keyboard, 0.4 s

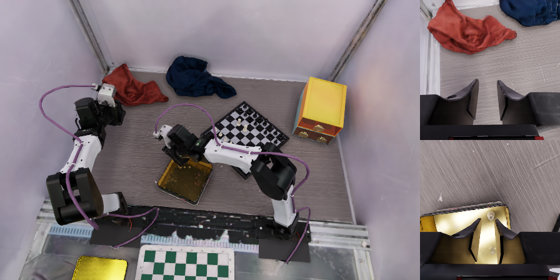R -119 917 437, -53 78 33, 53 0 85, 24. L -348 826 598, 20 41 89, 97 0 -23, 32. Camera 991, 1 87 49, 100 -1 0

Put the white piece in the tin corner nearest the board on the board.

R> d1 f7 s1 x1 L> x1
